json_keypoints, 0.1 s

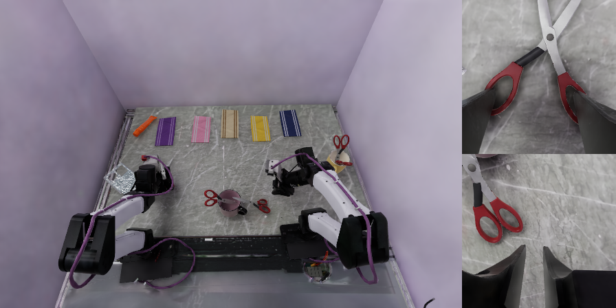R 161 -201 74, 18 70 -69, 96 -28 -3, 21. L 274 278 21, 75 5 -66, 7 -100 0, 88. Camera -203 -2 923, 55 -4 -84, -11 -99 -2
{"right": {"points": [139.1, -285.4, 156.7, 141.3, -195.2, 75.0, 180.2, -206.5, 73.6]}, "left": {"points": [184.0, 272.5, 100.1, 277.2, 224.5, 20.5, 270.1, 332.3, 20.6]}}

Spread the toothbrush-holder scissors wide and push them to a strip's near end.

{"right": {"points": [136.8, -282.1, 155.4, 110.5, -190.7, 79.3, 151.9, -190.0, 77.2]}, "left": {"points": [184.0, 272.5, 100.3, 277.2, 224.5, 20.6, 270.1, 332.4, 20.7]}}
